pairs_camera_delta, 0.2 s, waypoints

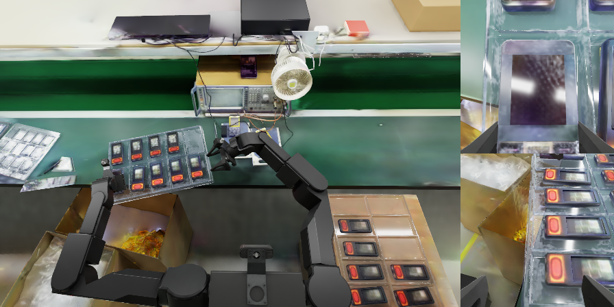R -77 35 1142, -84 46 29, -24 -80 55, 70. L -489 126 1211, -10 1 100, 98 -20 10, 54. Camera 1860, -3 -56 -83

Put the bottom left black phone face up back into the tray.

R: position x=+1 y=+0 z=+1 rotation rx=+0.0 ry=-0.4 rz=+0.0 grip=+1 | L: position x=-1 y=+2 z=+3 rotation rx=+0.0 ry=+0.1 rz=+0.3 grip=-12
